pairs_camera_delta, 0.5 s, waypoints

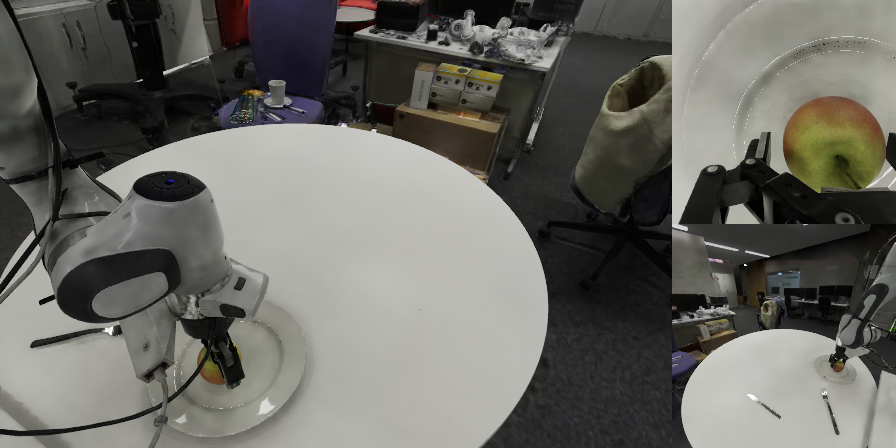R -182 223 624, -1 78 63, -57 -52 64, 88. Camera 610, 2 -78 -63

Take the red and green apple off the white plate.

position x=-1 y=+0 z=+1 rotation rx=+0.2 ry=+0.1 rz=+0.1 grip=-40
